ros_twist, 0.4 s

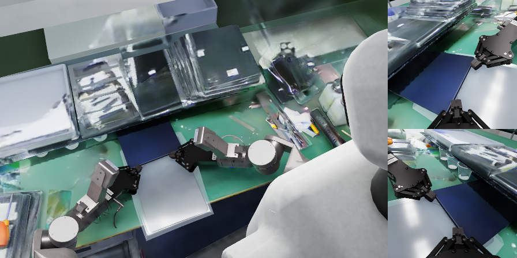R 394 116 25, 58 73 -36, 80 -59 12, 0. L 400 218 22, 43 -83 -34, -90 -42 -12, 0. Camera -5 251 846, 47 -23 -85, -45 -89 0

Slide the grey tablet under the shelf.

right_twist: {linear: {x: 0.079, y: -0.007, z: -0.001}, angular: {x: 0.01, y: -0.01, z: -0.16}}
right_gripper: {position: 0.000}
left_twist: {linear: {x: 0.078, y: -0.011, z: -0.001}, angular: {x: 0.01, y: 0.00, z: 0.15}}
left_gripper: {position: 0.001}
